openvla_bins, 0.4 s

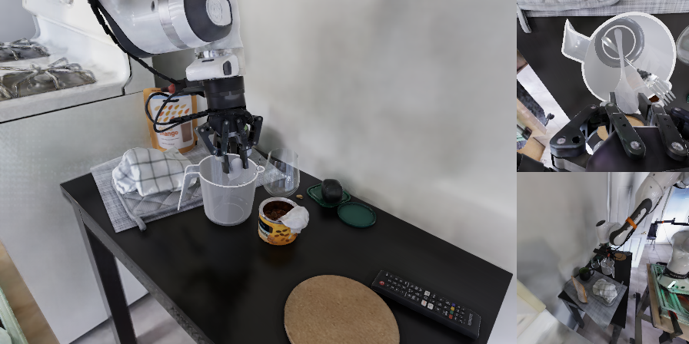R -46 -14 685, 11 95 29, 87 -24 43, 33. Camera 504, 4 -84 -54

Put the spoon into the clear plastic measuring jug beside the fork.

128 128 128 128 128 128 0
